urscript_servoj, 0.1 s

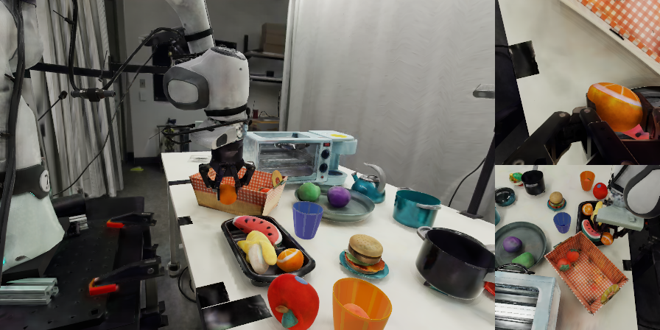R joints -2 11 18 -154 54 170 63, 401 98 96, 9 24 -97, 98 -19 5, 42. Camera 216 -486 349, 36 89 -27, 93 -36 5
servoj([-0.0424, 0.1905, 0.3177, -2.6915, 0.9409, 2.9635, 1.0975])
rq_move(132)

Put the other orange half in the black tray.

servoj([-0.0062, 0.1832, 0.2553, -2.7021, 0.8178, 2.9667, 1.1938])
rq_move(250)
